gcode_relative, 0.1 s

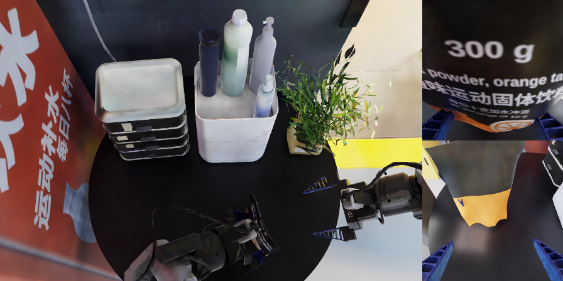R 336 -240 169, -12 86 -49, 99 14 0, 103. L 293 -115 122, 36 -80 -49, -91 -41 0, 87. Camera 154 7 1059, 39 1 -92, 1 -100 0

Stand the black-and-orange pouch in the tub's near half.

T2 G91 G1 X0.0 Y0.0 Z0.0 A0.0 B0.0 C0.0 S46.4
